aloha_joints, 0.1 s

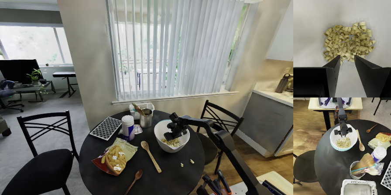R joints 12 146 120 -45 0 0, 549 112 110, 31 6 -95, 19 -98 0, 29. Camera -83 519 810, 87 -25 -42, -27 -96 1
[0.201, 2.554, 2.089, -0.783, -0.002, 0.007, 0.33]

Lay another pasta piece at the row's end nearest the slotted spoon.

[0.219, 2.628, 2.140, -0.742, 0.052, 0.204, 0.31]
